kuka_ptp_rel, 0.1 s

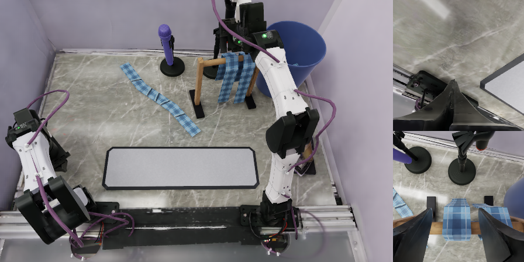R joints 18 115 125 -46 2 2, 515 -153 299, 80 21 -57, 25 -97 -1, 66. L joints 34 61 44 -64 -2 -10, 124 390 92, 12 11 -99, 70 -72 0, 0. Camera -217 -6 980, 49 -4 -87, 1 -100 6

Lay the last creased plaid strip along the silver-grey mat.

R: PTP_REL {A1 -0.01, A2 -0.60, A3 1.09, A4 -1.85, A5 -0.43, A6 -0.61}
R: GRIP(66.1)
